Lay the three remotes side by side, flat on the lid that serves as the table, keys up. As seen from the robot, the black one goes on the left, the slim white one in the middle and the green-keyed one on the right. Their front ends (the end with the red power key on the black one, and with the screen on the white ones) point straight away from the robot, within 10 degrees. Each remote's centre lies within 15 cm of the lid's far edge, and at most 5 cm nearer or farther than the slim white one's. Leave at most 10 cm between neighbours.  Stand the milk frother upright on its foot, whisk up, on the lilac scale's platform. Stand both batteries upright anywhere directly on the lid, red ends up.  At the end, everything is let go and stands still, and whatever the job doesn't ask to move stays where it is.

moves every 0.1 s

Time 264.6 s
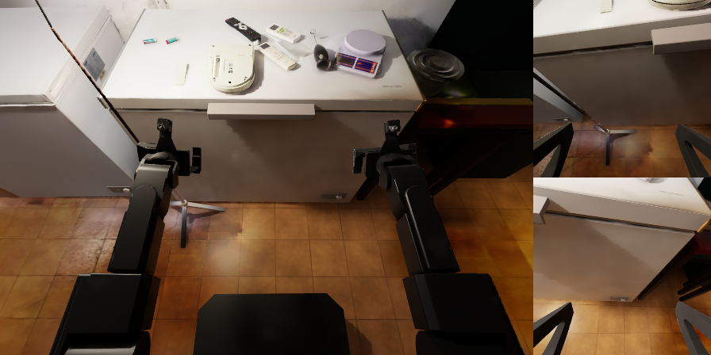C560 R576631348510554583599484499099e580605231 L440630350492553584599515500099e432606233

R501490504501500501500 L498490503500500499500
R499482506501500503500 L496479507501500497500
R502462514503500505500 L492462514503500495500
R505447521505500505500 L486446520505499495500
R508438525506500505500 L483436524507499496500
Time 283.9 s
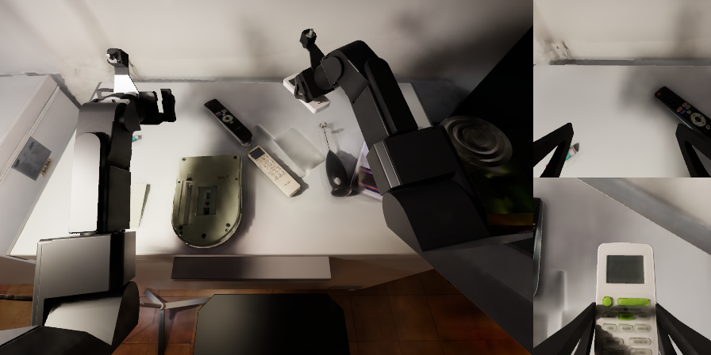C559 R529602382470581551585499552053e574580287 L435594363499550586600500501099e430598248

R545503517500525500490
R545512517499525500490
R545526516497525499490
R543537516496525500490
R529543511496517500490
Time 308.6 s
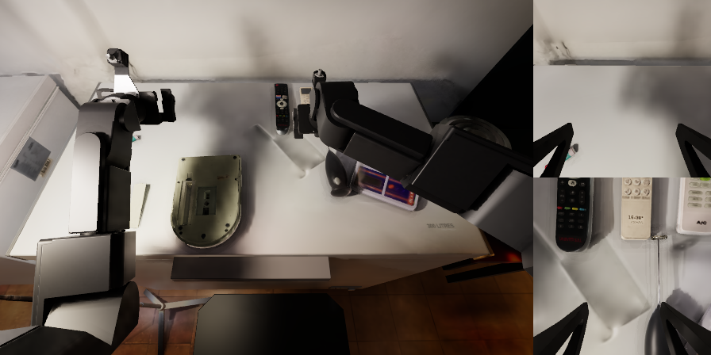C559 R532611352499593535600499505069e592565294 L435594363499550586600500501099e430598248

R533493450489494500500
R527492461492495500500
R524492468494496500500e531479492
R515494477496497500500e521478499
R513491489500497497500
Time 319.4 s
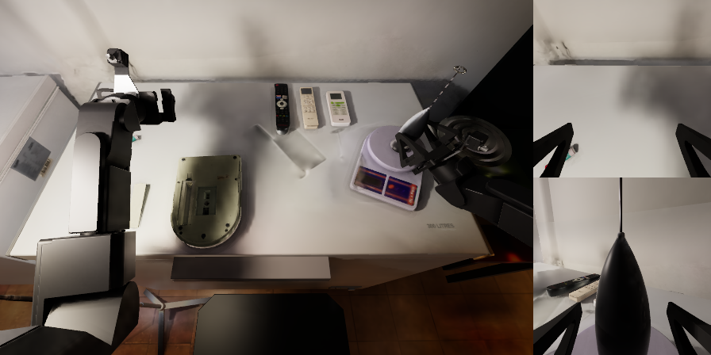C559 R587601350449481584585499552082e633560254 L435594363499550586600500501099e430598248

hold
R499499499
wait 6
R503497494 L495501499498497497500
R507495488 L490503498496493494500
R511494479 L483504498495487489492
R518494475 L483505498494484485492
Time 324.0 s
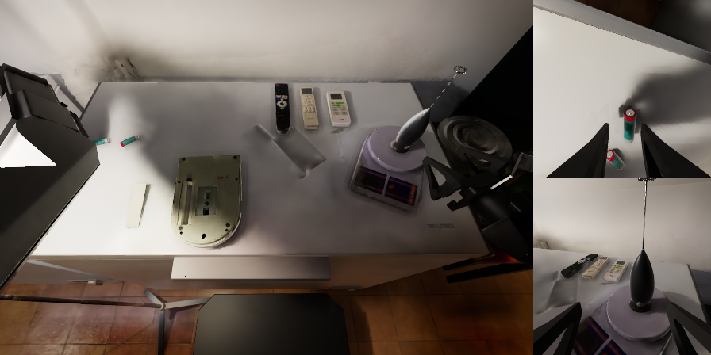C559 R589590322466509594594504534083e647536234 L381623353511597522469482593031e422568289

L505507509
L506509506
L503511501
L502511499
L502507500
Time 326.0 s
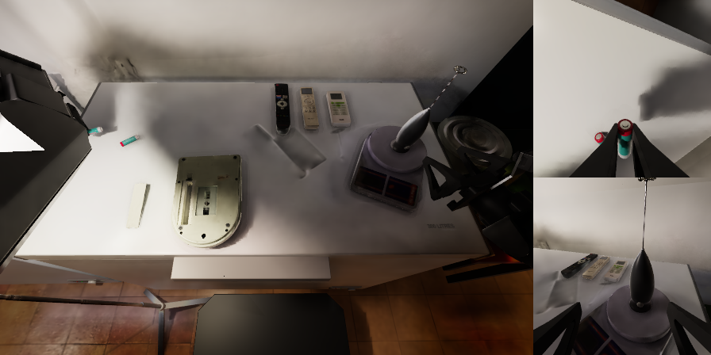C559 R589590322466509594594504534083e647536234 L383617356515596523467483593013e422564292

L498491498499500503490
L497498498499500503490
L499501498
L499501498
L499501498
L499501498
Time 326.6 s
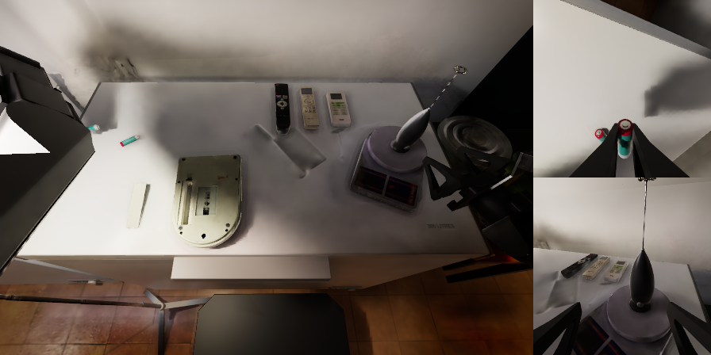C559 R589590322466509594594504534083e647536234 L382615356513596523467482593013e422564291

hold
hold
hold
hold
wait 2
L499500497498500505490
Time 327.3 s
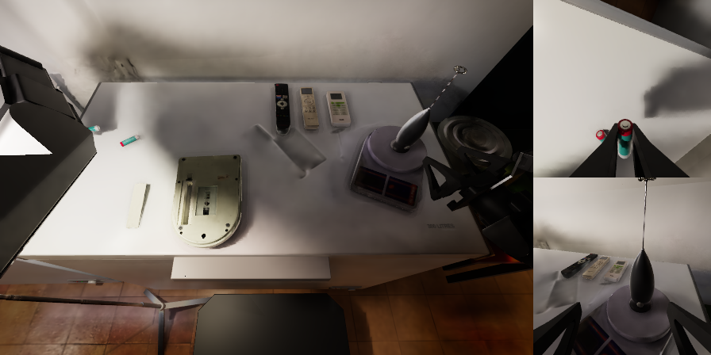C559 R589590322466509594594504534083e647536234 L382615355512597523468482593013e423565291

L497499494496500510490
L498500491495500516490
L496499488494500521490
L495498486493500524490
L495497486493499524490
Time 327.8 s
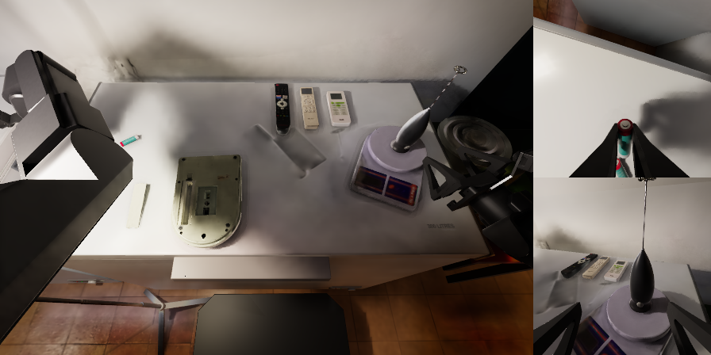C559 R589590322466509594594504534083e647536234 L379616348476597508473485595013e432573289

L494495486493499524490
L495496486493500524490
L495498485493500524490
L497499485492499523490
L497499485492499523490e524511494
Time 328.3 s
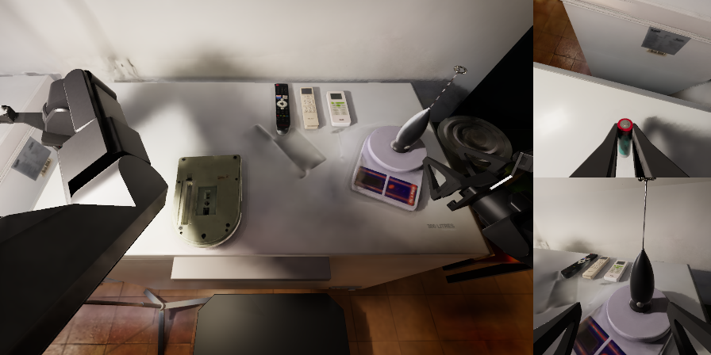C559 R589590322466509594594504534083e647536234 L375613340434574493478489597013e442581284

L497499487493500522490e523510493
L500503484493499521490
L496505481492499522490
L496507481492498520490
L498507484492498518490
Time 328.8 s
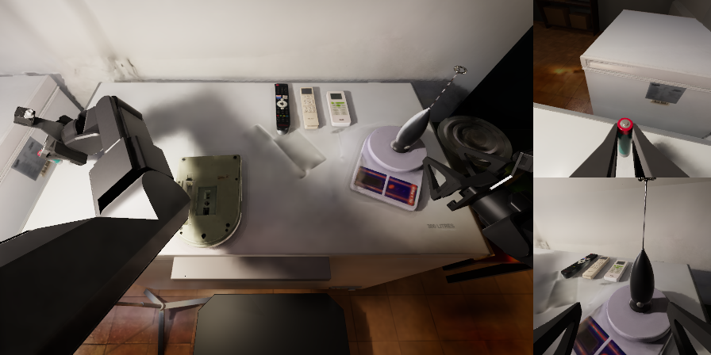C559 R589590322466509594594504534083e647536234 L372609332407533483480494598013e450586280

L500509488493499514490
L501511489494500511490
L501517491496500505490
L501523495498499500490
L501519498
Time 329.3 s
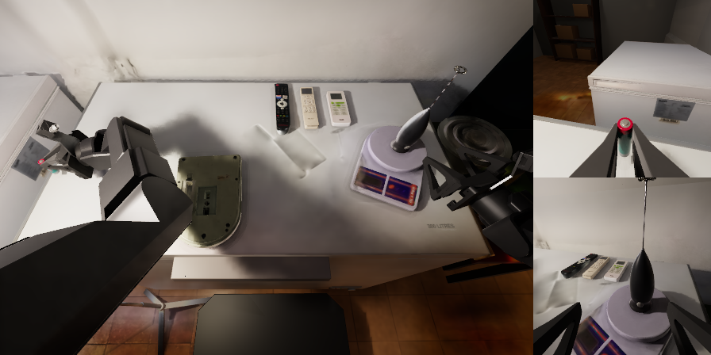C559 R589590322466509594594504534083e647536234 L372614328403515481481498598013e452588278

L499515499500499497490
L498508501
L497507501
L496505501
L495503502
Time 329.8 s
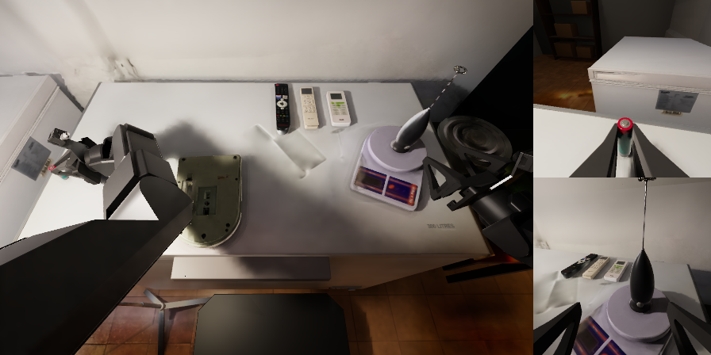C559 R589590322466509594594504534083e647536234 L373618328403516482481499598013e452588278

L494500501
L493499501
L493499500
L493499500
L494499500
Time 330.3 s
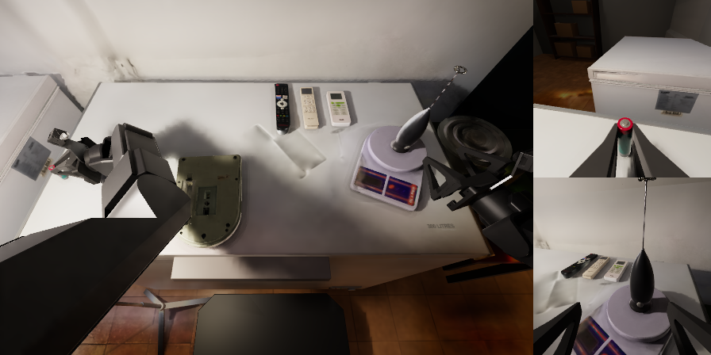C559 R589590322466509594594504534083e647536234 L373618328403516481481499598013e452587279

L495499500
L498499501
hold
hold
hold
L500501499
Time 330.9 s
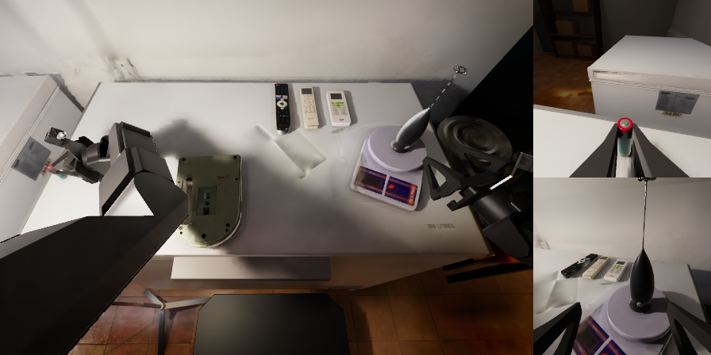C559 R589590322466509594594504534083e647536234 L372618328403517481480498598013e451587279

L500502499
L500502500
L500502500
L500502500500500499528
L501502499499501499528
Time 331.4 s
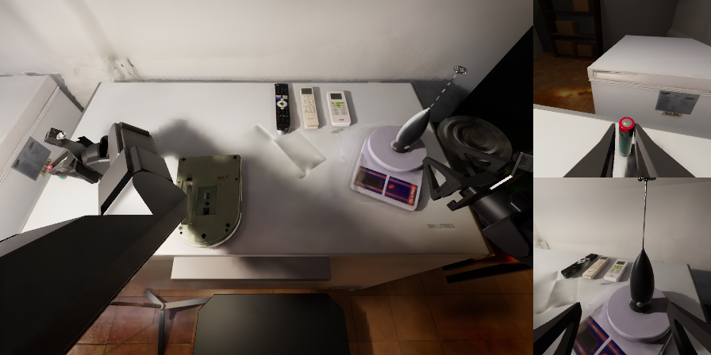C559 R589590322466509594594504534083e647536234 L372619328404518481480498598027e451587280

L501502499499500500522
L500499499499500502505
L501503500
hold
hold
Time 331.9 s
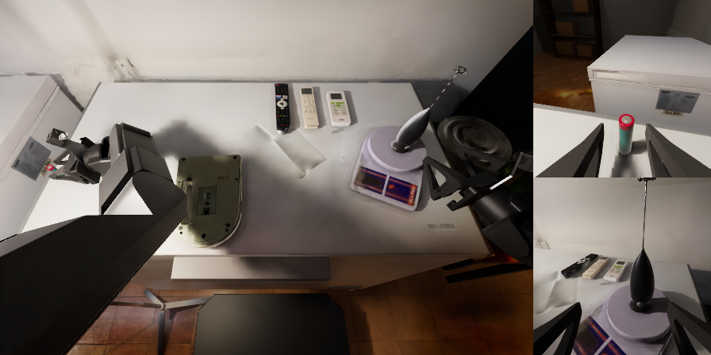C559 R589590322466509594594504534083e647536234 L372619328403517481480499598040e451587280

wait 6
L504491501
L508484502
L513472505501501502500
L521472507
L523475510504502494500
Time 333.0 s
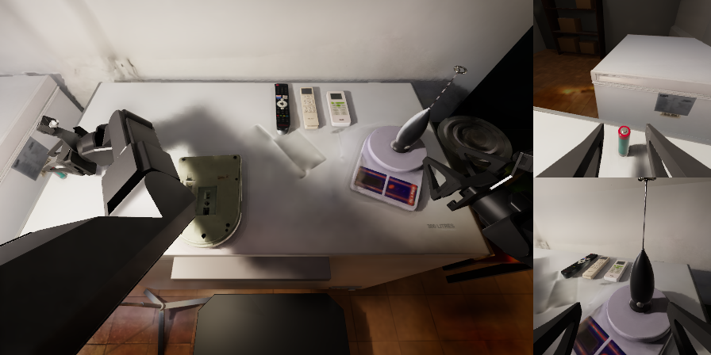C559 R589590322466509594594504534083e647536234 L375611329405523479478498598040e454586280

L520480509507500488500
L516476510510498485500
L516477513511498481500
L516475518513498481500
L514477519513497481500
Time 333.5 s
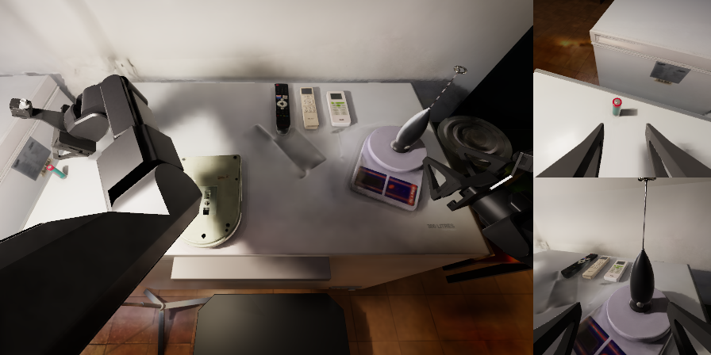C559 R589590322466509594594504534083e647536234 L383605334422560482472491596040e455583284

L512482515512497480500
L513487514512497479500e513480520
L511492510511496479500e514480520
L518497512512495476500
L520500514511497477500
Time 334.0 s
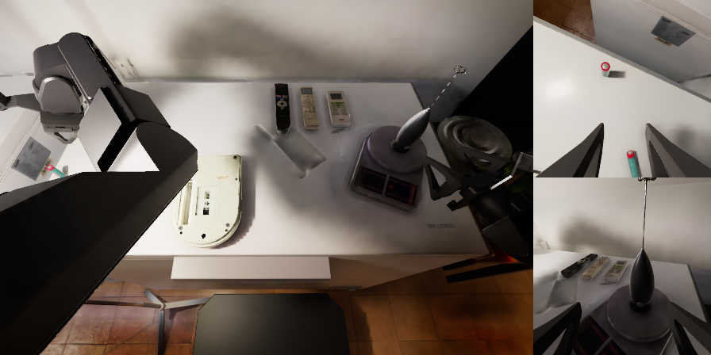C559 R589590322466509594594504534083e647536234 L389601341454589495460485591040e456574294

L517503512511497478500
L514505511510496478500
L511506510510496478500
L508508510510496478500
L509512510510497477500e493484511
